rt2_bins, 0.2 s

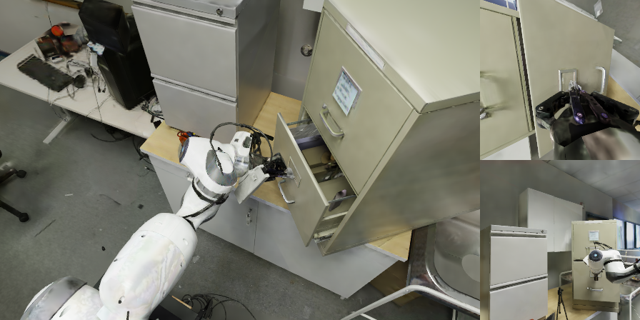R 629 -221 333, 55 -67 -50, -33 38 -86, 0. Camera 110 -346 1106, 51 30 -81, 50 -87 -1

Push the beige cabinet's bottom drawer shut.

0 117 136 126 128 132 134 255
